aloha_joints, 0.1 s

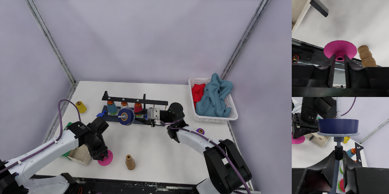R joints 29 92 50 54 -66 -22, 288 18 259, -9 99 7, 84 4 54, 17. L joints -33 72 51 -63 1 -65, 149 166 94, 7 -7 -100, 53 -84 10, 21. Camera -73 -54 849, 63 3 -77, 5 -100 0
[-0.579, 1.255, 0.897, -1.108, 0.014, -1.136, 0.23, 0.498, 1.599, 0.864, 0.936, -1.159, -0.388, 0.19]

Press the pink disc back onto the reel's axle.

[-0.567, 1.211, 1.035, -1.217, 0.056, -1.206, 0.00, 0.498, 1.592, 0.859, 0.945, -1.169, -0.385, 0.00]
